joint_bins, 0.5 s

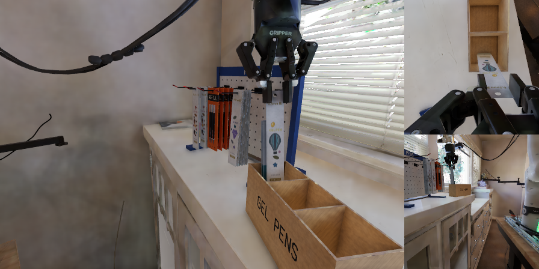R joints -19 4 -4 -95 -11 99 -75, 521 -270 233, -9 -16 -98, -82 58 -2, 33. Camera 163 -463 272, 66 70 -27, 73 -68 0

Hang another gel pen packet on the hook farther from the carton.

128 129 128 128 127 128 127 56
